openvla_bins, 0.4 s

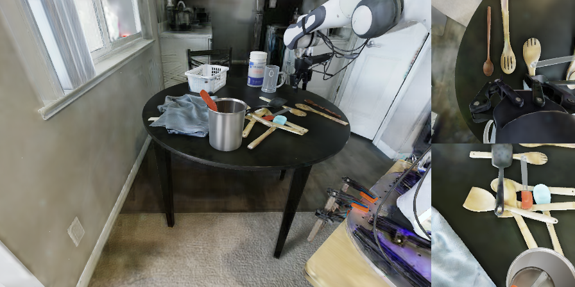R 450 -285 1113, 11 87 49, -86 33 -39, 63. Camera 456, 2 -83 -55

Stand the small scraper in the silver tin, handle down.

105 139 109 150 173 158 151
